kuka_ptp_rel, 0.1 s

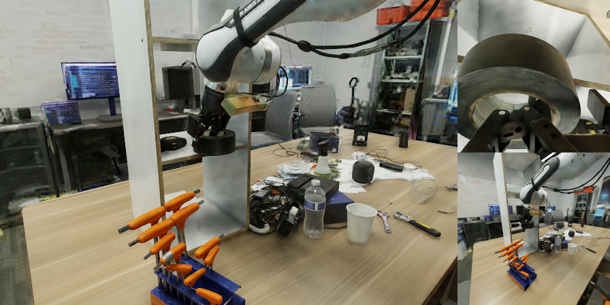R joints 6 19 -2 -99 7 141 -14, 739 65 344, 37 9 -92, -25 97 0, 59. Camera 90 445 543, 78 -56 -29, -59 -81 0

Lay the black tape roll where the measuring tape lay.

PTP_REL {A1 0.13, A2 0.01, A3 -0.11, A4 0.06, A5 -0.34, A6 -0.10, A7 0.14}
GRIP(19.6)
